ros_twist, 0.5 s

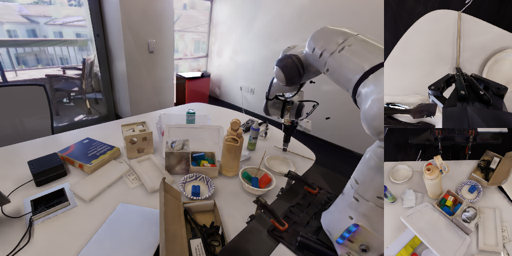R 393 -518 21, -10 -3 -99, -35 94 1, 4. Camera 36 535 641, 66 -59 -46, -66 -75 4

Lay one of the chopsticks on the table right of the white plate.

twist: {linear: {x: 0.002, y: -0.002, z: 0.001}, angular: {x: -0.01, y: -0.01, z: -0.01}}
gripper: {position: 0.000}
